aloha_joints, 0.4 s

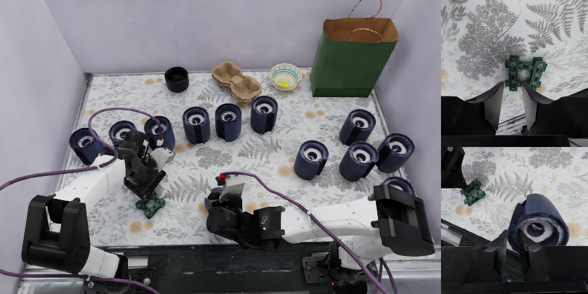R joints 80 81 47 -11 42 52, 155 29 120, 75 40 -52, 31 -92 -25, 18. L joints -15 84 51 -44 5 27, 249 241 53, 20 -14 -97, -67 -74 -3, 31. Camera -178 11 952, 54 -1 -84, -6 -100 -3
[-0.255, 1.471, 0.896, -0.769, 0.088, 0.473, 0.34, 1.394, 1.411, 0.815, -0.186, 0.728, 0.901, 0.19]

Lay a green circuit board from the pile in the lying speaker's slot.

[-0.255, 1.471, 0.896, -0.769, 0.088, 0.473, 0.34, 1.495, 1.622, 0.759, 0.505, 1.109, 1.002, 0.00]
